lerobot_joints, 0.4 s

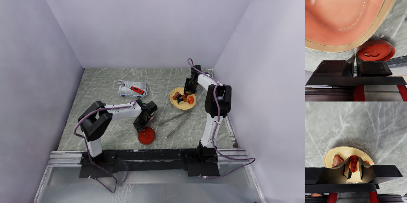R joints 0 123 93 -39 -2 15, 458 -286 32, 35 5 -94, -23 -96 -13, 30. L joints -52 107 68 -52 -1 -20, 165 70 21, -1 2 -100, -55 -84 -1, 4. Camera -122 8 857, 52 -3 -85, -2 -100 2
{"right_j1.pos": 0.2, "right_j2.pos": 123.1, "right_j3.pos": 92.5, "right_j4.pos": -39.1, "right_j5.pos": -2.5, "right_j6.pos": 15.1, "right_grip.pos": 35, "left_j1.pos": -52.4, "left_j2.pos": 107.4, "left_j3.pos": 67.9, "left_j4.pos": -52.2, "left_j5.pos": -0.7, "left_j6.pos": -19.5, "left_grip.pos": 4}

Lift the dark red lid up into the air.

{"right_j1.pos": 1.1, "right_j2.pos": 120.1, "right_j3.pos": 97.2, "right_j4.pos": -47.5, "right_j5.pos": -2.8, "right_j6.pos": 15.9, "right_grip.pos": 28, "left_j1.pos": -52.9, "left_j2.pos": 103.5, "left_j3.pos": 73.2, "left_j4.pos": -61.6, "left_j5.pos": -0.6, "left_j6.pos": -20.0, "left_grip.pos": 0}
